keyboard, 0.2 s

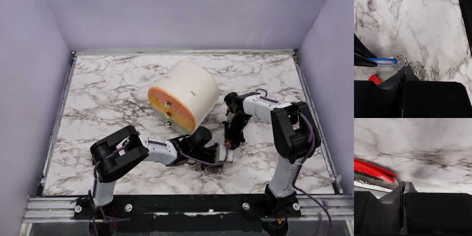R 195 942 381, -24 94 -25, 97 21 -15, 3. L 171 928 320, 86 50 -10, -14 5 -99, 3. Camera 965, 0 87 49, 100 0 0

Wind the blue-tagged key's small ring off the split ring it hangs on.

R> a1 r1 i1 j3 x3 L> r2 l2 x3
